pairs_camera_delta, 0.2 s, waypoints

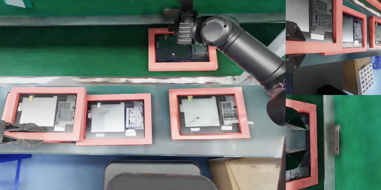R 155 -276 837, 4 -30 95, 100 0 -5, 45. L -388 155 769, 73 22 65, -2 95 -30, 28. Camera 852, -4 -31 -95

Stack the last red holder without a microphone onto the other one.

R: position x=+0 y=+0 z=+0 grip=-1 | L: position x=-29 y=+2 z=+2 rotation rx=-0.3 ry=+0.4 rz=-0.1 grip=-11
